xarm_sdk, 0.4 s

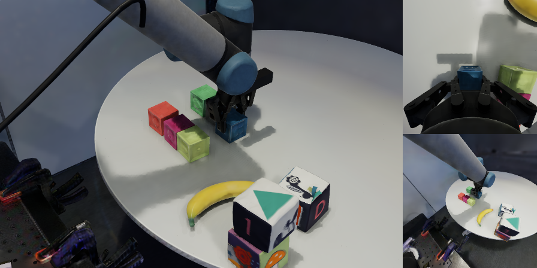R 668 29 37, 1 0 -100, -100 1 -1, 46. Camera 40 -646 719, 49 62 -62, 78 -62 0
arm.set_servo_cartesian([667.7, 29.2, 36.8, -179.6, -0.1, -90.4])
arm.set_gripper_position(457)

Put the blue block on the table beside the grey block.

arm.set_servo_cartesian([665.8, 29.6, 64.0, -179.9, 0.0, -90.4])
arm.set_gripper_position(60)
